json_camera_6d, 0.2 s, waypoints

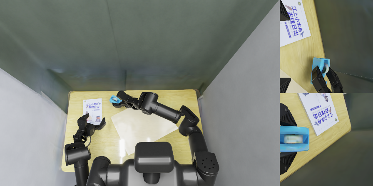R -180 55 1287, -67 -1 74, 42 -84 36, 54. L -296 155 1200, 21 -49 84, 97 23 -11, 108. Camera 1278, -2 -39 -92
{"right": {"position": [-0.180, 0.055, 1.287], "rotation": [-0.617, -0.548, -0.564, 0.416, -0.836, 0.357], "gripper": 0.054}, "left": {"position": [-0.296, 0.155, 1.200], "rotation": [0.137, -0.840, -0.525, 0.968, 0.227, -0.111], "gripper": 0.108}}

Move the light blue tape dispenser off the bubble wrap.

{"right": {"position": [-0.196, 0.056, 1.298], "rotation": [-0.628, -0.522, -0.577, 0.384, -0.853, 0.354], "gripper": 0.043}, "left": {"position": [-0.296, 0.155, 1.200], "rotation": [0.137, -0.840, -0.525, 0.968, 0.227, -0.111], "gripper": 0.108}}
